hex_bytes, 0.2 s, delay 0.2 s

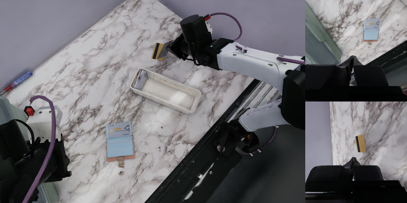R 70 643 435, -30 66 69, 68 66 -33, 1. L -227 509 10, -5 91 41, 99 1 11, 0. Camera 752, 0 95 31, 100 0 0

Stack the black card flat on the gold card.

75F96F8CD7F87F2807FFF800800800800800800FF5
